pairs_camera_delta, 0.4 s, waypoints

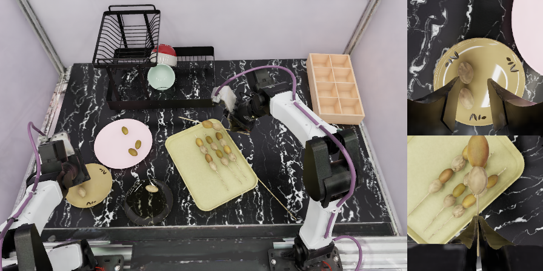R 92 -23 984, -60 27 75, 26 -83 50, 2. L -394 124 979, -19 -11 98, 93 -33 14, 37. Camera 956, -1 -53 -85

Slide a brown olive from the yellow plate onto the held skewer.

R: rotation rx=-0.6 ry=+0.7 rz=-0.1 grip=-2 | L: position x=-7 y=+3 z=-2 rotation rx=-0.7 ry=-3.0 rz=-0.5 grip=+1
